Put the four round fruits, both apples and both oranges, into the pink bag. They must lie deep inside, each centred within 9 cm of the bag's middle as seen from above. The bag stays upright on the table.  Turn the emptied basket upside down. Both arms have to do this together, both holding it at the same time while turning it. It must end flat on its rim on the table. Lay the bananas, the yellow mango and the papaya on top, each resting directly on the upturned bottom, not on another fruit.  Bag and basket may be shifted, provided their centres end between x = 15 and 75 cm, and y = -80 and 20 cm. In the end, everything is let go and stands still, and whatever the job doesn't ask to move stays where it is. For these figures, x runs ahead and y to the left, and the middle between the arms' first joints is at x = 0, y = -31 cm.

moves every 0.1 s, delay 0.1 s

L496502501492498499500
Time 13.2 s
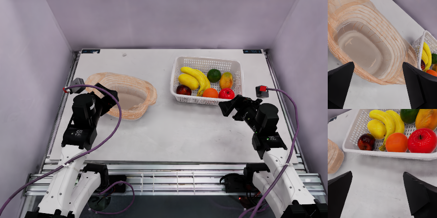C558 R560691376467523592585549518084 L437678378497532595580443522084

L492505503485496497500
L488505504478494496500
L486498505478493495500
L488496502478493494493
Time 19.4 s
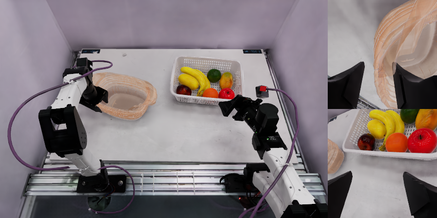C558 R560691376467523592585549518084 L423708384490598519543487589036

L500499500500500500477
L500499500500500500483
L500499500500500500489
L500499500500500500489
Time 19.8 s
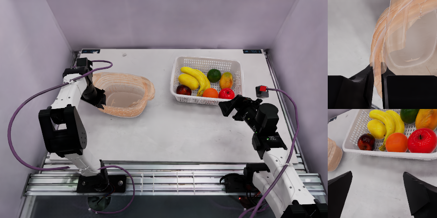C558 R560691376467523592585549518084 L423708384490598519543487589012

L503494496500500500489
L507489492
L515488482
L522489473
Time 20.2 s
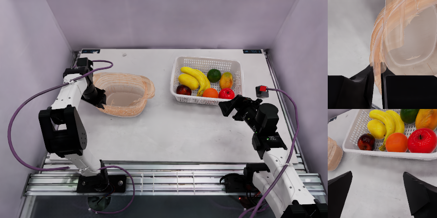C558 R560691376467523592585549518084 L424708384489597520543487589011

L527493464499500500490
L529498460
L526501462
L526503462497498500490
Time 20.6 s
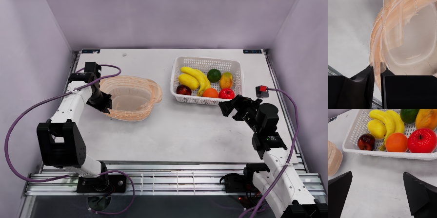C558 R560691376467523592585549518084 L433705375490597522546485587011

L526503462497498500490
L526503462497498500490
L526502461497497500490
L525503461497496500490
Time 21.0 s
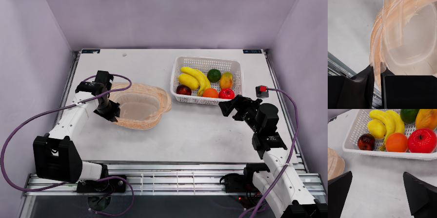C558 R560691376467523592585549518084 L443704365491597523548484586011

L524504461497496501490
L523504461496496501490
L522504462496495502490
L519504465496495502490
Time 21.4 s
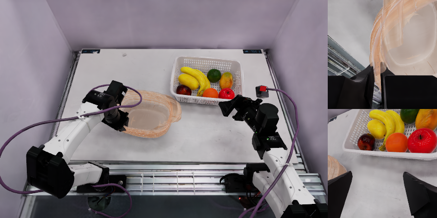C558 R560691376467523592585549518084 L453704354492597524550483585011

L510505473496494502490
L506505478497494503490
L504506481497494503490
L505506481497496503490
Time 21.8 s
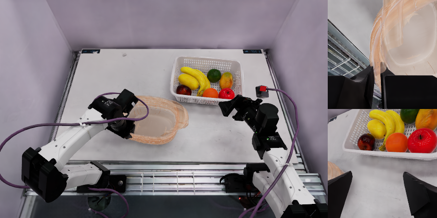C558 R560691376467523592585549518084 L459704347493597523549483586011

L504506482497496503490
L500505486497496503490
L498506488497496503490
L497508490497497503490
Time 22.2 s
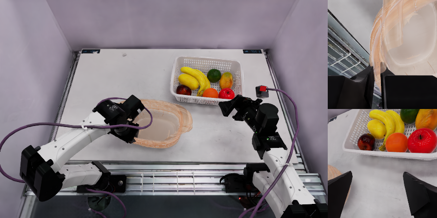C558 R560691376467523592585549518084 L462705343493597523548483586011

L497510490497498504490
L498510490497498504490
L498510491498498503490
L497508494498498503490
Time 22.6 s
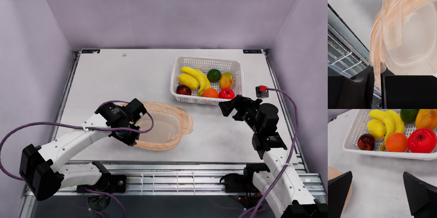C558 R560691376467523592585549518084 L463706340492597522547484587011

L496506496498498503490
L496503498
L496503498
L497503498
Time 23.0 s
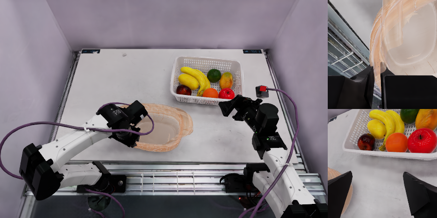C558 R560691376467523592585549518084 L463707339491597521546485587011

L496503498
L497503498
L496503498
L497503498
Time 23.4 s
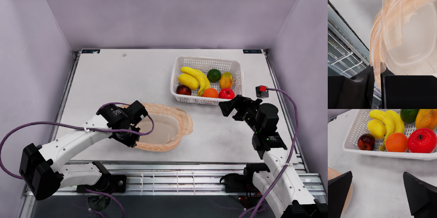C558 R560691376467523592585549518084 L463707340491597522546485588011

L497503498
L498502498
L498501499
hold
